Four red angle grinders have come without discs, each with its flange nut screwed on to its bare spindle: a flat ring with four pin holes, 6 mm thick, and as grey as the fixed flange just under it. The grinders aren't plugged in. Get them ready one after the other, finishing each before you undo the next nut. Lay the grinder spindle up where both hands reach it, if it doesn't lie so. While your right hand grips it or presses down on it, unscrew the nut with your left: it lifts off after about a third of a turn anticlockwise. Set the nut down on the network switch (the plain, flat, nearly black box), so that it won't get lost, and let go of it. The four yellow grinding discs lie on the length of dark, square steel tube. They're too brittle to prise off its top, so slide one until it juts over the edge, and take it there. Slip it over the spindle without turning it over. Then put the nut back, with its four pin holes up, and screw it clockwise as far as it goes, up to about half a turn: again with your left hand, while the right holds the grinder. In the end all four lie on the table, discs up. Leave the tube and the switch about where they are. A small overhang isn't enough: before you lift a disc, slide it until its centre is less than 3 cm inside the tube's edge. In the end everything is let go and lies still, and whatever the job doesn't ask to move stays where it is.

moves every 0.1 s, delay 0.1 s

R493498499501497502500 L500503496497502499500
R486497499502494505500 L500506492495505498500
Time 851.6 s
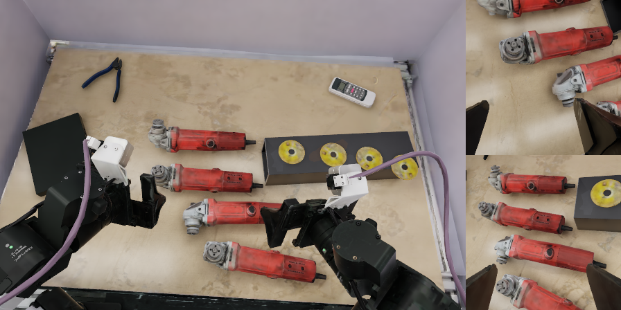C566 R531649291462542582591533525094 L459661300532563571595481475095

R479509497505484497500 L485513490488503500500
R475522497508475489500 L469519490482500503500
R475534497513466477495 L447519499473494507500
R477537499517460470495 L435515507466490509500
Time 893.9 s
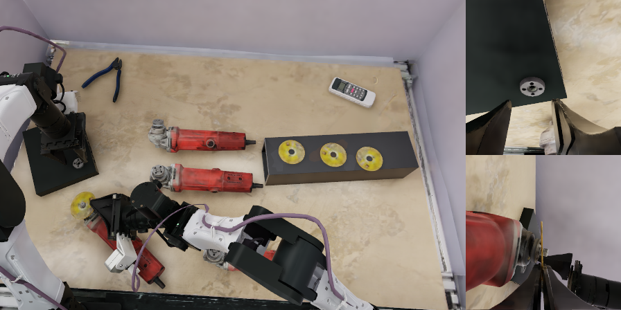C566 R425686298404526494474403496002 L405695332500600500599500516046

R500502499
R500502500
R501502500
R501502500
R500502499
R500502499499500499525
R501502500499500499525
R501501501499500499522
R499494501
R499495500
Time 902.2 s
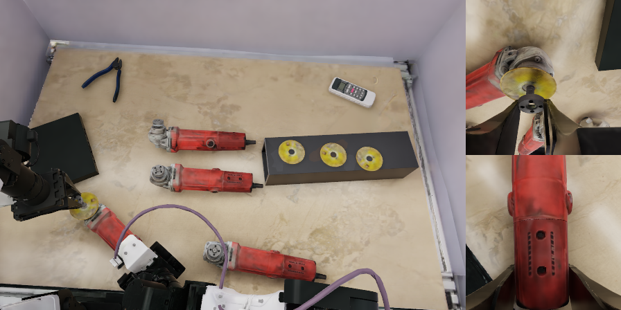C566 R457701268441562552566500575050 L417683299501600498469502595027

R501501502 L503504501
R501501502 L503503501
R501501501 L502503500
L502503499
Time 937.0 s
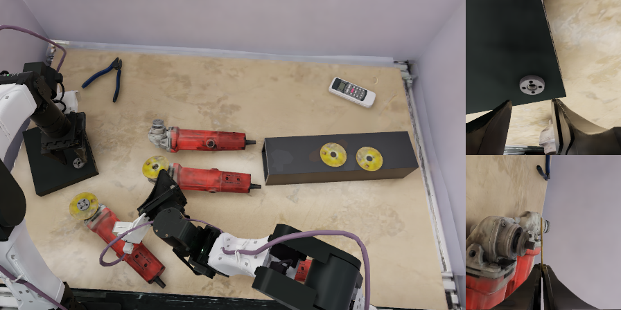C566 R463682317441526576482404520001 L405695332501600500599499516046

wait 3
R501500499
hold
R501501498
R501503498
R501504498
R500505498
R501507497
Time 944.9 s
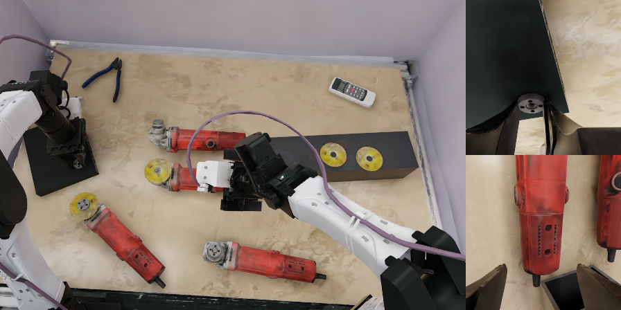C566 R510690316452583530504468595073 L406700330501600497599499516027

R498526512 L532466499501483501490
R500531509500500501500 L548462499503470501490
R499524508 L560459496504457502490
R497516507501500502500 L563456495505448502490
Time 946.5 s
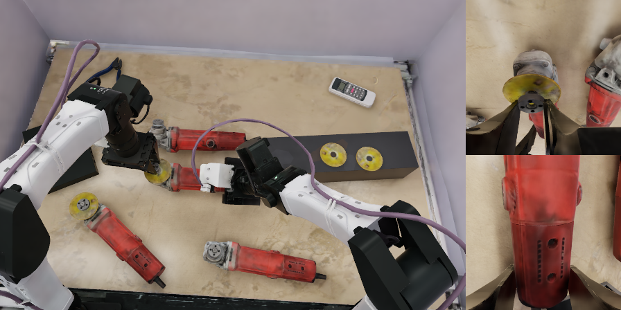C566 R511702319453583529505469595050 L458685322500600496515504599027

L503497500504499500490
R500499501 L503497499504500500490
R500499501 L502495500504500500490
R501498502 L502495500504501500490
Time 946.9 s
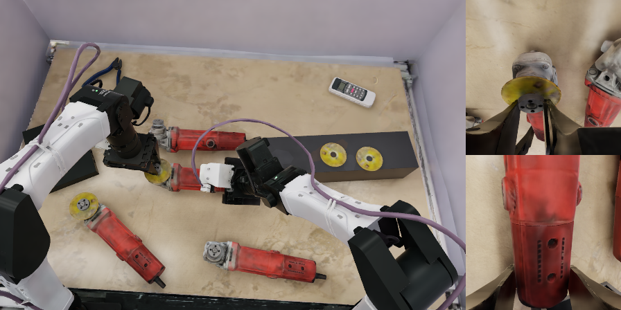C566 R511702319453583529505469595050 L458685322500600497514503599027

R501499502 L502495500503501500490
R501499501 L502495500503501500490
L502495500503501500490
L502495500503501500490
L501495500
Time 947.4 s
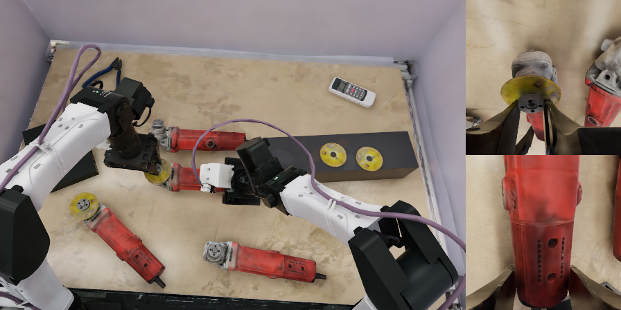C566 R511702319452583530505469595050 L459686322500600497515503599027

L499494501
L498496502
L498498501
L498500501
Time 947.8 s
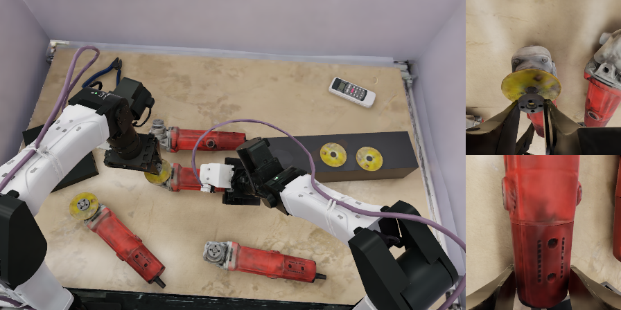C566 R511702319452583530505469595050 L459684322501600499515500599027

L498501501
hold
hold
hold
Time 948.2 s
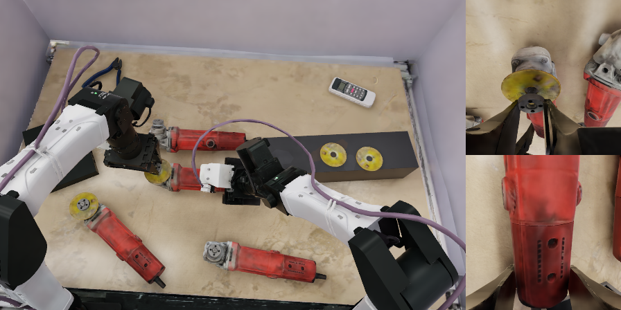C566 R511702319452583530505469595050 L459684322500600500515500599027

L500501500
L500502500
L501503500
L500504500499500501490
L500505500
L500506500
L501507499497500501490
L501508499497500501490
L501510499497500501490
L501509500497500501490
L501509499497500501490
L501509499497500501490
L501509499497500501490
L501509499497501501490
L501509499497501501490
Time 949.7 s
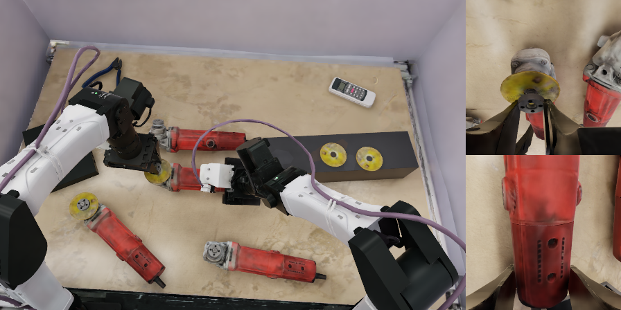C566 R511702319452583530505469595050 L459686322499600498514502599027

L501505499
hold
hold
L500498501
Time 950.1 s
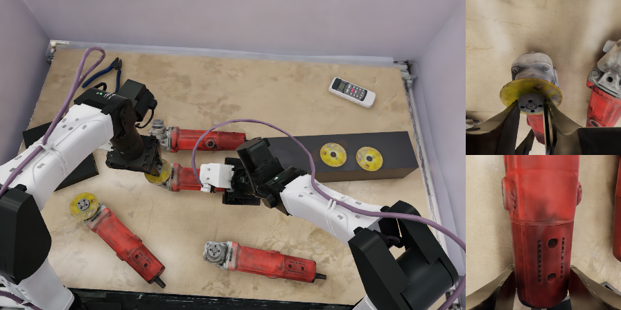C566 R511702319452583530505469595050 L459687322499600497515503599027

L500498501
L500498501
L500498501
L500499501
L500498501
hold
L500499501
L500502501502500499490
L500505501504500499490
L500507499503514499490
L499509498502528499490
L499509498501547499490
L500509498500559499490
L500509498499568500490
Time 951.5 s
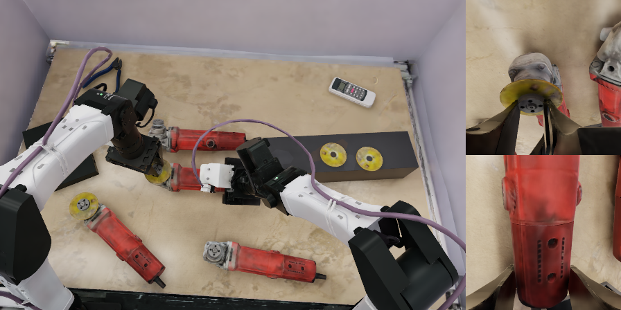C566 R511702319452583530505469595050 L459687322500600500545500589027

L500509498498572500490
L500509498499575500490
L500508498499576500490
L500506498499576500490
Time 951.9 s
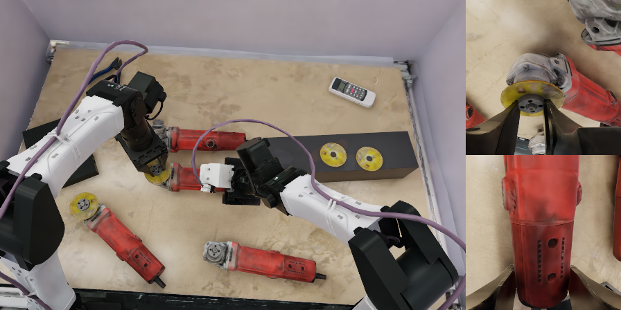C566 R511702319452583530505469595050 L459688323500600500591500543027

L500505498499576500490
L500504498499576500490
L500503498498576500490
L500502499498570500490
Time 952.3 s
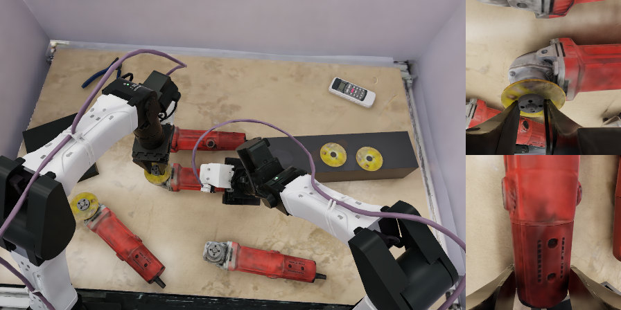C566 R511702319452583530505469595050 L460688323500600501597501474027

L500501499498564500490
L500501499498546499490
L499501499498529499490
L499501499498517499490
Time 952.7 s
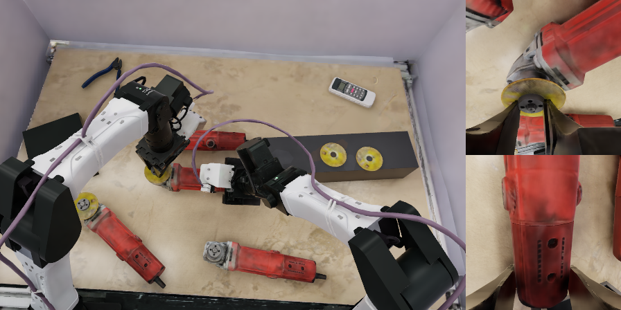C566 R511702319453583530505469595050 L460688323500600501575501434027

L499501499498512499490
L499501499499509499490
L499501499499507499490
L499501499499506499490
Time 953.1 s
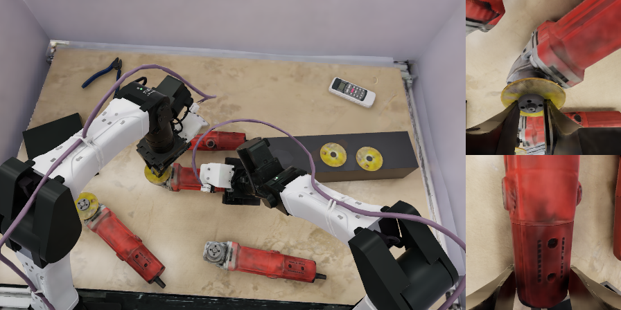C566 R511702319453583530505469595050 L460688323500600500571500429027

L499501498499504500490
L498501498
L498501498
L498501498
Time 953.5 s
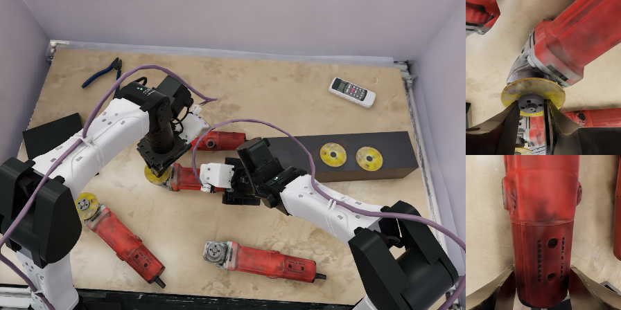C566 R511702319453583530505469595050 L460688323501600500567499426027

L499501498
L499501498
R500499501500500500524 L498501498499499500520
R499499501500500500524 L498501498499499500520
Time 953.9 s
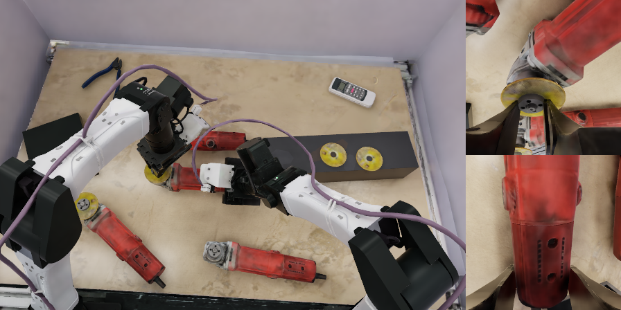C566 R511702319453583530505469595050 L460688323501600500567499426027

R499499501500500500523 L499501498500499500519
hold
R500505499
R500505499
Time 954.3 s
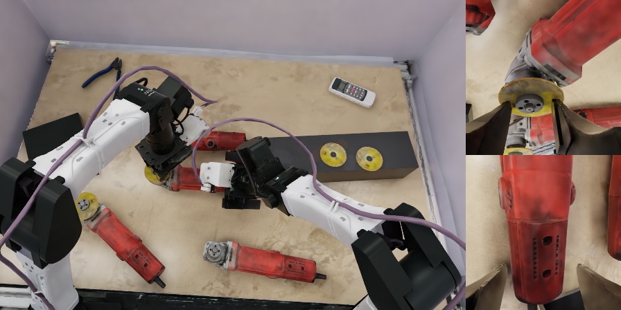C566 R511701320452582531505467594073 L460688323501600499566499425046

R500505499
R504502493496500498500 L498496497499497501500
R508499487494500496500 L497491494497498502500
R505483485496500497500 L498486496498498501500
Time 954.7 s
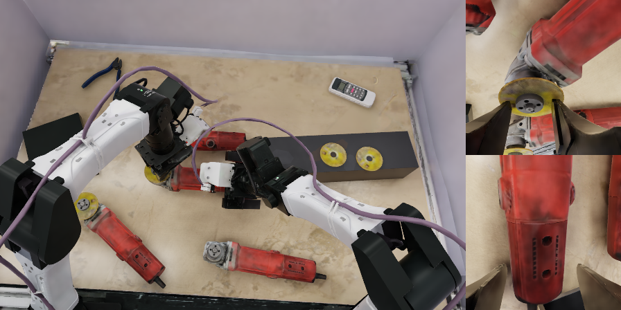C566 R511701319453583530505469595073 L460688322501600499566499425046

R501467486498500499500 L499480499
R502466485498500499500 L500478500
R503474483497500498500 L504478505
R510479475495501495500 L517481517503503489500
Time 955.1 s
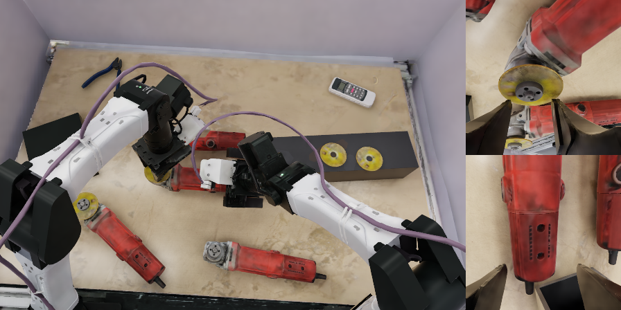C566 R511690318453582532505467594073 L459684322499600498567499425046

R516480468493503491500 L530483529505508479500
R526472451489515493500 L535487538506519470511
R533465436486527496500 L533494540506530464511
R542470422480539499500 L530501539506538462521
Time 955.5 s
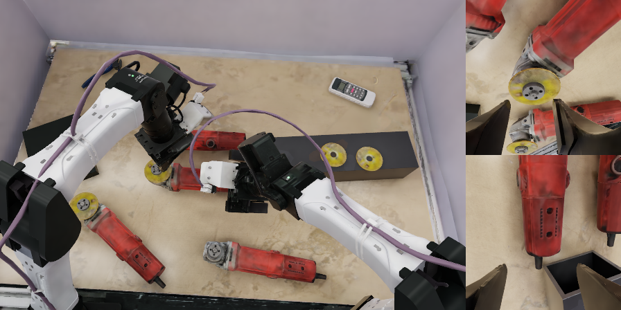C566 R516679307458585533515471595073 L464680329520598499555488417058

R548482414475547500500 L529502540507542460514
R547496418473548500500 L529503552513544462509
R542502426473546500500 L527504561519544465500
R533505441478537500500 L526507551517535473500
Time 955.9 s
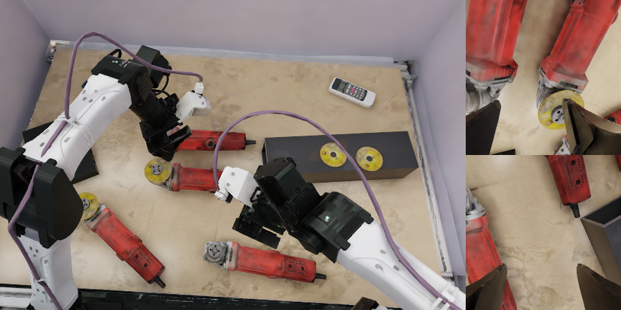C566 R525670287463587533551490585073 L468684343546589494519484403070

R526505453483528500500 L526509537513526480500
R520508466488518498500 L524505518508516485500
R515510475491512497500 L521501508505511488500
R511512483493507496500 L518496505504507490500
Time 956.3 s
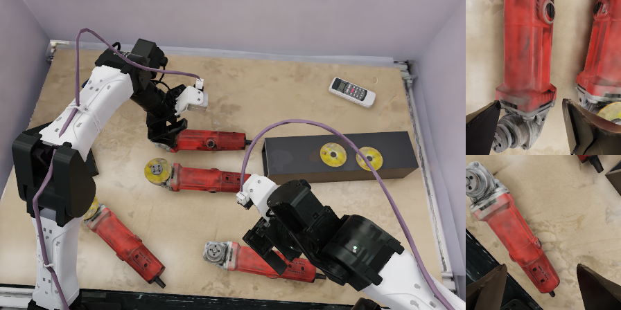C566 R528668279465588532564498576073 L470688349552585492505488401070

R509513488494505495500 L516496504503505491500
R508513490495503495500 L515496503502504492500
R507512491496502495500 L515496502501504493500
R507512491496502495500 L515495503501504493500
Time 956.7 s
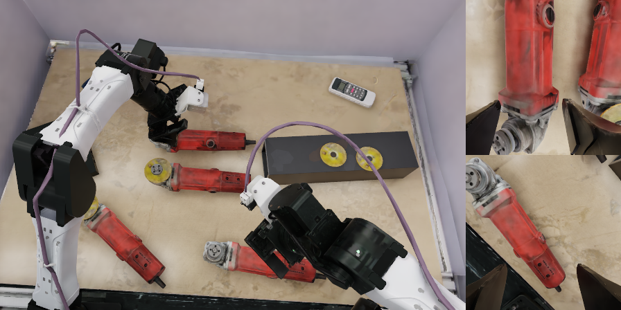C566 R529670277466589531567500574073 L471688349553584492503489401070

R506510493497502496500 L514495503501504493500
R505506496498501497500 L513496503501503493500
R502503499 L510497502501502495500
L507498501500501497500
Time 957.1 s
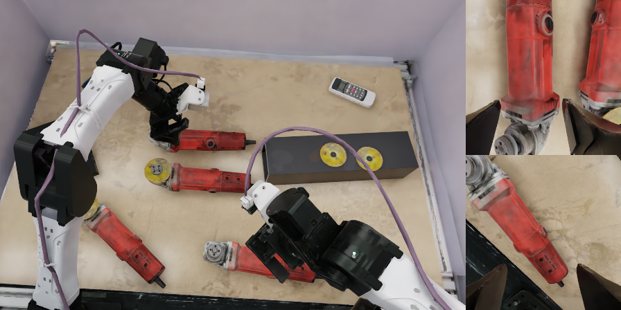C566 R530671276469591529568499574073 L474687349557581491500489401070

L504499502
L502500502
hold
hold
